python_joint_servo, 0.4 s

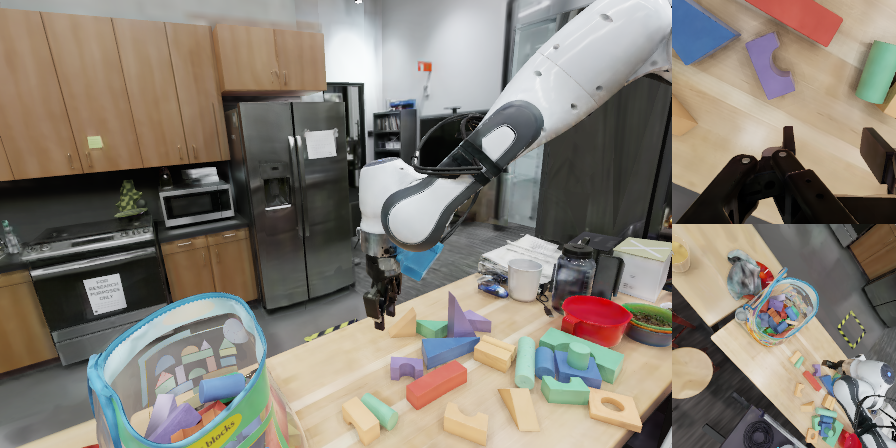R joints 17 9 5 -126 -4 136 4, 514 207 179, 2 -3 -100, -35 93 -3, 53. Camera 59 635 585, 79 -55 -28, -59 -81 -7
arm.servo_j([0.304, 0.153, 0.091, -2.192, -0.064, 2.369, 0.075])
arm.gripper.move(0.053)

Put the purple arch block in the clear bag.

arm.servo_j([0.230, 0.197, 0.089, -2.276, -0.035, 2.498, -0.292])
arm.gripper.move(0.052)
